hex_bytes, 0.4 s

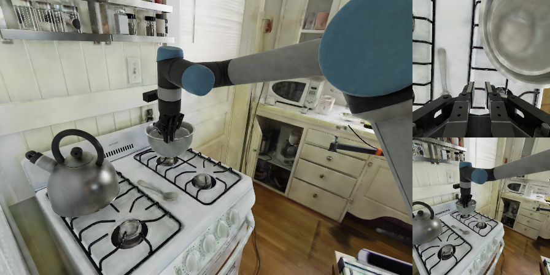R -120 323 662, -6 99 12, 58 -6 81, 17. Camera 519, 2 43 90, 100 -5 0

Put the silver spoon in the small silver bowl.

6A048BAF488E73F78FBD0
